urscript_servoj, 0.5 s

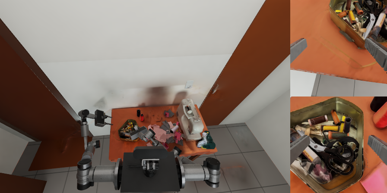R joints 136 -118 -130 -74 -4 84 22, 425 119 132, 62 32 -72, 47 -88 1, 80. L joints -127 -74 83 -84 -56 111 64, 509 364 152, 17 -66 -73, -97 -25 0, 79. Camera -113 31 1274, 65 -2 -76, -1 -100 1
servoj([2.3652, -2.0647, -2.2700, -1.2894, -0.0755, 1.4603, 0.3826]) # right
rq_move(33) # right
servoj([-2.2204, -1.2981, 1.4426, -1.4574, -0.9732, 1.9318, 1.1182]) # left
rq_move(36) # left

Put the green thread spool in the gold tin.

servoj([2.2897, -2.0508, -2.2486, -1.4465, -0.1298, 1.5375, 0.3367]) # right
rq_move(35) # left
